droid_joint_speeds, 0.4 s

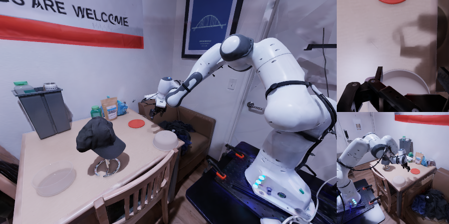R joints -21 47 27 -101 -46 156 -150, 721 69 162, 31 2 -95, 8 -100 1, 88. Camera 7 574 620, 68 -60 -42, -64 -77 6

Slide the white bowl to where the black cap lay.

[0.01, 0.00, -0.01, 0.00, 0.01, 0.01, 0.00, 0.00]
